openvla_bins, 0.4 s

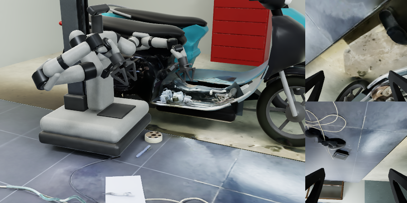R -99 -94 1515, 54 84 6, 36 -29 89, 89. L 204 -126 1980, 26 96 7, -38 4 92, 90. Camera 905, 0 -94 -34

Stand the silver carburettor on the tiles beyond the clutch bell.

128 128 128 128 128 128 252 143 168 170 139 75 124 253
